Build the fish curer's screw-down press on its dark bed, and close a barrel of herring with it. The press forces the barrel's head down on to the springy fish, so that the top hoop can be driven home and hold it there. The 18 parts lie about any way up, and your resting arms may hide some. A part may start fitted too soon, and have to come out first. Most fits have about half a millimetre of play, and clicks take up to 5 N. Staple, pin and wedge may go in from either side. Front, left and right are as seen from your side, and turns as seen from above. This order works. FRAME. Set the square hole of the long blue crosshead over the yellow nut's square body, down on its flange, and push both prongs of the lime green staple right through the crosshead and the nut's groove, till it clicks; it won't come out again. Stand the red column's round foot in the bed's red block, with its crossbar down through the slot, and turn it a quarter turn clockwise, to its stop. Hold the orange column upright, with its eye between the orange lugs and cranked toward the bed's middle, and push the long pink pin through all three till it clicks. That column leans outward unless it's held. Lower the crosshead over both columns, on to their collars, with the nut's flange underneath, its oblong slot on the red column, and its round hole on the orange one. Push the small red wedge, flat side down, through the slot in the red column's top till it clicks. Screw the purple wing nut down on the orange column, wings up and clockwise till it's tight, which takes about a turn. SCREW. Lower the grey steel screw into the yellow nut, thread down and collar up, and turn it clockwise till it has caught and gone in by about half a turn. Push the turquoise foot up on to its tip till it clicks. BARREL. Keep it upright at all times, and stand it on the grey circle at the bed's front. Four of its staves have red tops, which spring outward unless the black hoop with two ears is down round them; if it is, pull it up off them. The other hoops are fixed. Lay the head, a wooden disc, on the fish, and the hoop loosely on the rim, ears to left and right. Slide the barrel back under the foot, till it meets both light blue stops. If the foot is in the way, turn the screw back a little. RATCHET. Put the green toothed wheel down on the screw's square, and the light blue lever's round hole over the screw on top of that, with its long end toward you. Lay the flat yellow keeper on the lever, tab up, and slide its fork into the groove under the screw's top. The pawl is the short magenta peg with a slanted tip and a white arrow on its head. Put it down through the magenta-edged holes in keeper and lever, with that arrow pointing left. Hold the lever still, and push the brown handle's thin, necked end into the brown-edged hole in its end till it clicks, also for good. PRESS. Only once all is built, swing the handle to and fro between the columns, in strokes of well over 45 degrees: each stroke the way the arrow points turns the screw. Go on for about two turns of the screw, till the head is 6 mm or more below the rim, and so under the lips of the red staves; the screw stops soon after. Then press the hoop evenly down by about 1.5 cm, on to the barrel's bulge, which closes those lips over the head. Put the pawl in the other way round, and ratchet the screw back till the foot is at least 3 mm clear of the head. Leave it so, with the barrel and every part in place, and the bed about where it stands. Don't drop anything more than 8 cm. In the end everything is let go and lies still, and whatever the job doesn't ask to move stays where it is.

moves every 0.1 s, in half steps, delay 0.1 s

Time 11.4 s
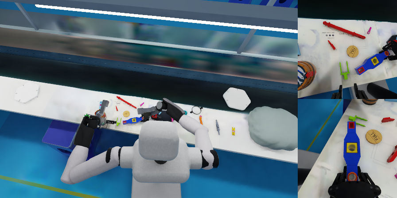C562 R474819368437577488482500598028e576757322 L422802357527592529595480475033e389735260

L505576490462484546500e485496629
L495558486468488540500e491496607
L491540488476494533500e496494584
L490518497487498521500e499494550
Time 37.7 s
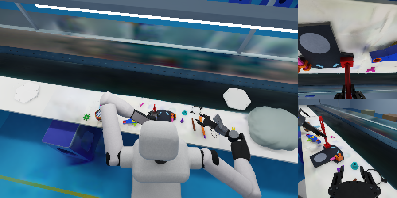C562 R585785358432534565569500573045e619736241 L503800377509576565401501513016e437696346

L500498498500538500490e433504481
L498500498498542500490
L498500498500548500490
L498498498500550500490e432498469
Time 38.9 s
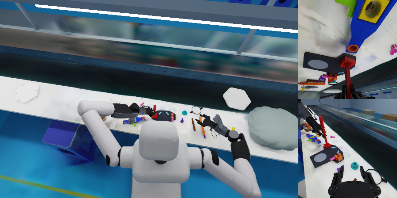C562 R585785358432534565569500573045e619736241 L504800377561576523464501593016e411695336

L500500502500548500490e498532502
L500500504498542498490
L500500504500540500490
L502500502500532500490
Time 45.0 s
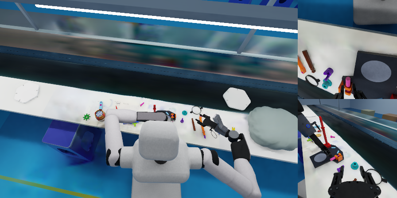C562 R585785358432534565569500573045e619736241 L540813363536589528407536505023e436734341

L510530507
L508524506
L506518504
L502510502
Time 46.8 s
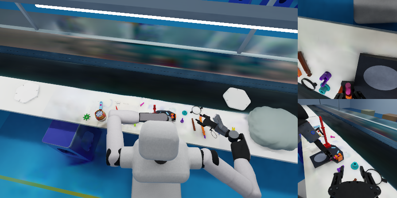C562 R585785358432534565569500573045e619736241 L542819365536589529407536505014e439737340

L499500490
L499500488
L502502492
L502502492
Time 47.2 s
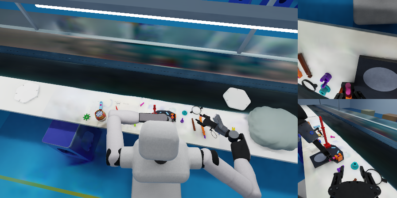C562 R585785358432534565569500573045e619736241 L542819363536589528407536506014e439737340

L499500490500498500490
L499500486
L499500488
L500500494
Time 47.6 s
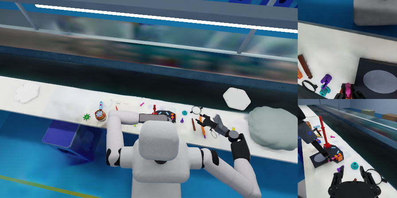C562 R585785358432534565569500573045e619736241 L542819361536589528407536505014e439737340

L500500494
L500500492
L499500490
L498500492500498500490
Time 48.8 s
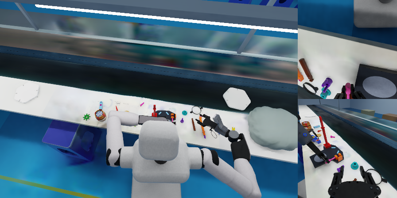C562 R585785358432534565569500573045e619736241 L541819357536589529407536504014e438738339

L498502492
L498502492
L498500494
L498500494
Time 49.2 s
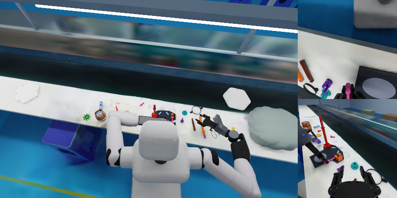C562 R585785358432534565569500573045e619736241 L541819355536589528407536504014e438738339

L498500494
L498502492
L498502492
L498502494
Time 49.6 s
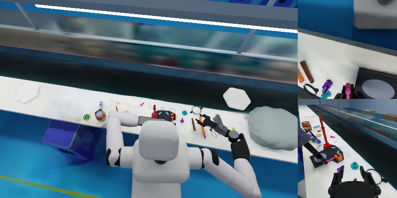C562 R585785358432534565569500573045e619736241 L541819354536589529407536504014e438738339

L500500494
L498500492
L499500490
L498502494
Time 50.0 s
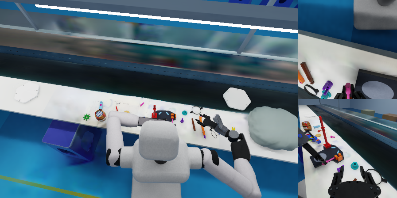C562 R585785358432534565569500573045e619736241 L541819352536589529407536504014e438739339

hold
hold
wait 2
R502504500498502498489
R506508498496504498489
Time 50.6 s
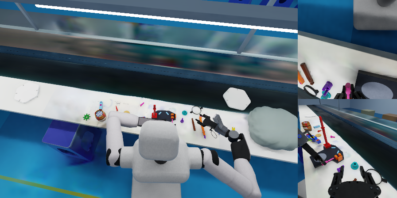C562 R585786358432534565569500572043e618736240 L541819352536589529407536504014e438739339

R510518493494512496492
R513526489490518497500
R517538481486524495500
R523546479484528493500
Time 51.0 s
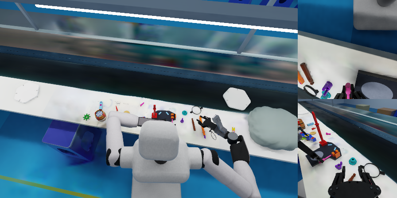C562 R588790357440539569576502565035e616735237 L541819352536589529407536504014e438739339

R527556475482534493500
R531560472482540493500
R528564469482542493500
R526564469484542495500
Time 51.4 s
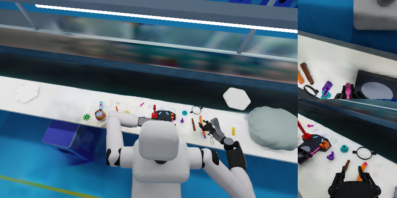C562 R596803352466553577592503539035e609736228 L541819352536589529407536504014e438739339

R523558473486538495500
R521552477488536495500
R515538483492528496500e455526480
R509528488494522498500e459526486
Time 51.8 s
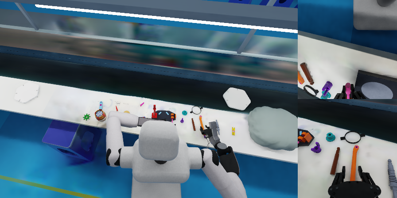C562 R601813348486561578599501516035e603738223 L541819352536589529407536504014e438739339

R508516496498516500500
R504510498500510500500
R502504500
hold
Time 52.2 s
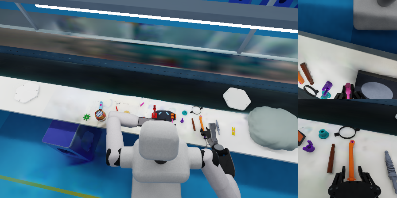C562 R603817346495563578600501506035e597741222 L541819352536589529407536504014e438739339

hold
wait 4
R500504506
R499508510
R499516518
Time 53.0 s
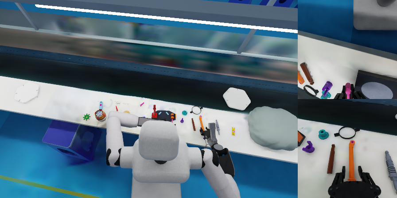C562 R602817347495562578600501506035e597742222 L541819352536589529407536504014e438739339

R499522526
R499522528
R501520526
R501516520
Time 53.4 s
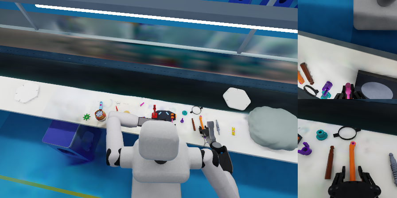C562 R602821352495563578600501506035e598747226 L541819352536589529407536504014e438739339

R501512516
R502506508
R502504502
R502502500500500498465
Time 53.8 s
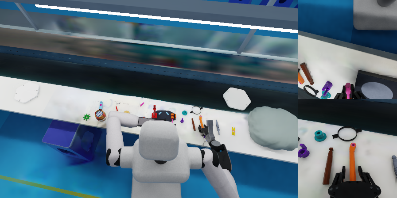C562 R602822354495562578600501506035e599749228 L541819352536589529407536504014e438739339

R502502500500500498465
R502502500500500500477
R502500500500500500486
R502500500500500500486
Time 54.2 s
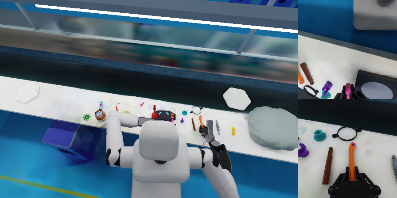C562 R602823354495562578600501506016e599748228 L541819352536589529407536504014e438739339

R502500500500500500486
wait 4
R500492500
R500482500
R496458500500498498490
R494438502500496498490
R485446511503480488490
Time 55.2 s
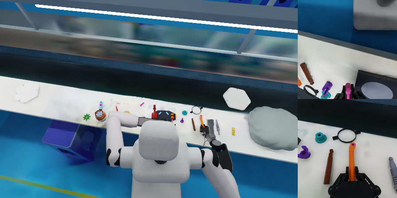C562 R602818354495563578600500506016e600747228 L541819352536589529407536504014e438739339

R473466517505466480490
R465480522505460476490
R461484524505456474490
R461486526507454472490
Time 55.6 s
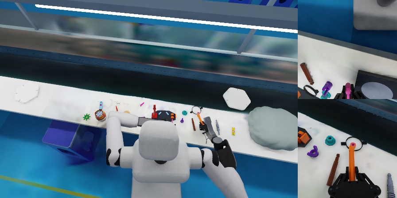C562 R596810358484562577593483532016e609741232 L541819352536589529407536504014e438739339

R465486526507454472490
R463486526505454472490
R465484528507456472490e541482550
R463484528507456472490e537484552
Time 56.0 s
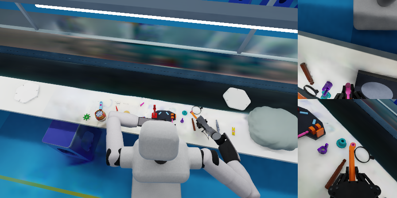C562 R590808363474563573576466556016e618736240 L541819352536589529407536504014e438739339

R463484528507456474490
R463482530507454474490
R467484530507454472490
R467482528509454472490
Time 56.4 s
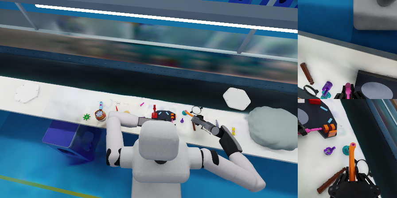C562 R582805368464566566547452574016e625732251 L541819352536589529407536504014e438739339

R465480528509456472490
R465478522511456471490
R465472520515456471490
R464470510517458473490
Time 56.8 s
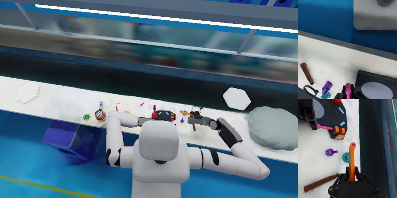C562 R575802372458570557506439579016e631725264 L541819352536589529407536504014e438739339

R460464502521460475490
R460462494523460475490
R459462488523460475490e507470510
R459466486523460473490e507472510
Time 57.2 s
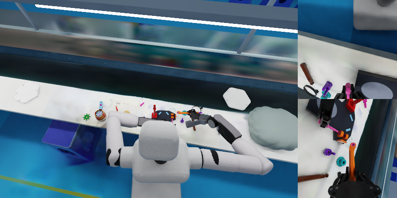C562 R568794372455570556472430566016e632719269 L541819352536589529407536504014e438739339

R457468486523462473490
R457472490521464471490
R460476494520464467490
R460478506520468463490
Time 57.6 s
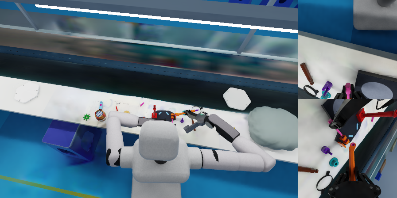C562 R562791370456572554445431547016e633717271 L541819352536589529407536504014e438739339

R457478514520472463490
R449476519520474465490
R451478521520474463490
R451480521520474461490
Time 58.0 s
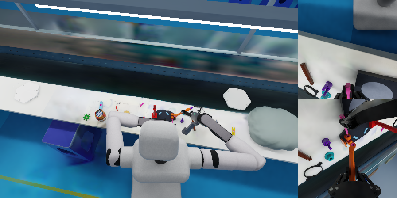C562 R557789371468577555419448526016e630729274 L541819352536589529407536504014e438739339

R451482519520474461490
R457500514515480473490
R464520510511486481490
R482528503505494490490
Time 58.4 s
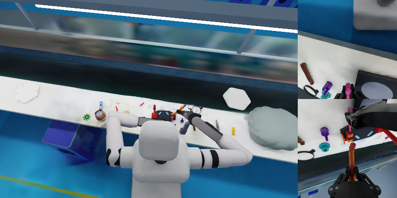C562 R550789374480577561405469508016e624741281 L541819352536589529407536504014e438739339

R488526497
R496514498
R498508496
hold
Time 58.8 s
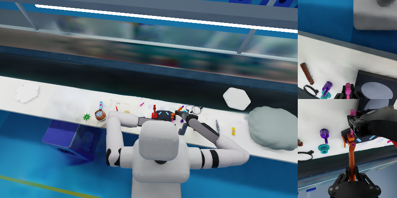C562 R549793375481577561404471506016e622744282 L541819352536589529407536504014e438739339

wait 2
R498504500
R500506500
R500508500
R500506498
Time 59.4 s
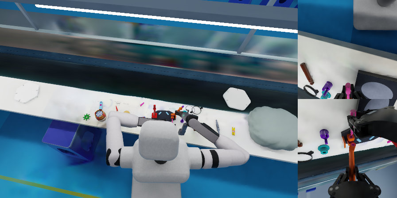C562 R549794375481576561404471506016e622744282 L541819352536589529407536504014e438739339

R500508498
R500508498
R500510500
R498510500
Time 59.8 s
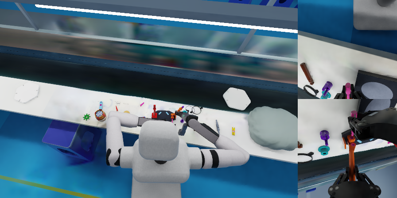C562 R549795375481576561404471506016e622744282 L541819352536589529407536504014e438739339

R498510500
R498508500
R500508500
R500508500
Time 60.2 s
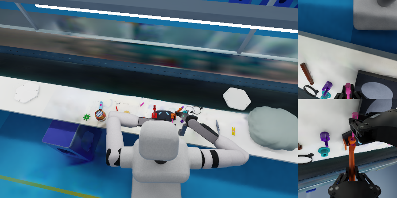C562 R549796375481577561404471506016e622745281 L541819352536589529407536504014e438739339

R500508500
R498510500
R498510500
R498506500
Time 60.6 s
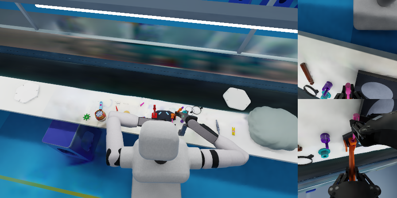C562 R549798375481577561404471506016e621745281 L541819352536589529407536504014e438739339

R498506500
R498506500
R500506500
R500504500
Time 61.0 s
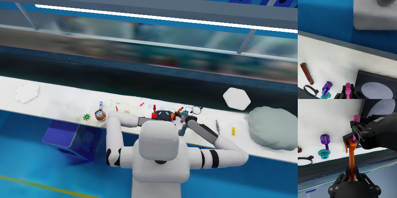C562 R549799375481577561404471506016e621746281 L541819352536589529407536504014e438739339

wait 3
L502498506
L503498510
L503498516500500502490
L503496516
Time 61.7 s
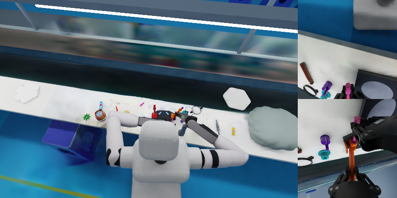C562 R549800375481577561404471506016e621746281 L541819353535589528407536504014e438739339

L501496518
L501498518
L501498520
L499496522
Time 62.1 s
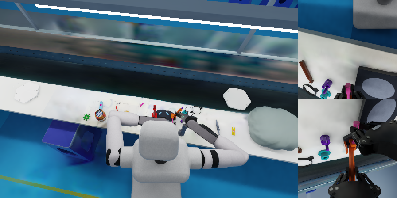C562 R549800375481577561404471506016e621746281 L541819356535589528407535504014e439738339

L499498518
L499498516
L501498516500502500490
L501498516
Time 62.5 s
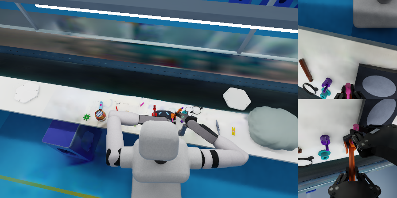C562 R549800375481577561404471506016e621746281 L541819358535589527407535505014e439738340

L501500516
L503500514
L501500516
L501500514
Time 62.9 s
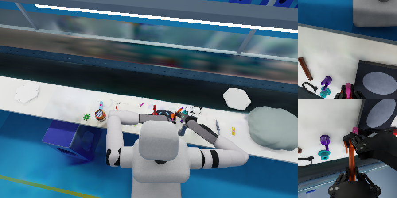C562 R549800375481577561404471506016e621746281 L541819360536589527407536505014e439737340

L501500514
L501500510
L501500510
L501500510
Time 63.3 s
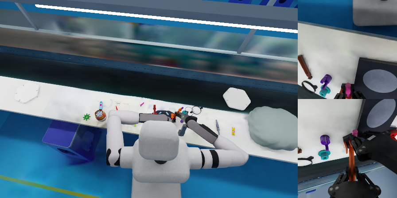C562 R549800375481577561404471506016e621746281 L541819362536589527407536505014e439737340

L501500512
L503500512
L501496512504498500490
L497492514506498500490
